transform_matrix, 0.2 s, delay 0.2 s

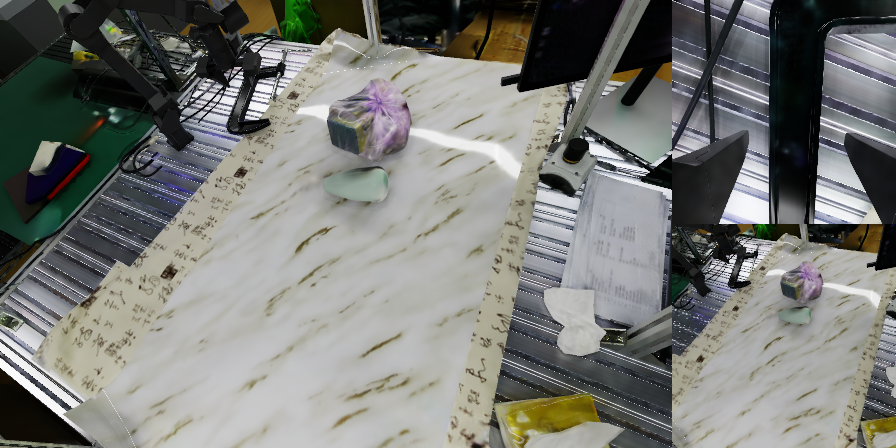R -23 -236 53, 12 -12 -99, -81 -59 -2, 70. Camera -968 161 686, 48 -28 -83, -71 -68 -18
matrix: 0.580 -0.806 0.117 -0.023 -0.797 -0.591 -0.122 -0.236 0.167 -0.023 -0.986 0.053; gripper: 0.070

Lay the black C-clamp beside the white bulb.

matrix: 0.575 -0.810 0.114 -0.022 -0.802 -0.586 -0.120 -0.237 0.164 -0.022 -0.986 0.045
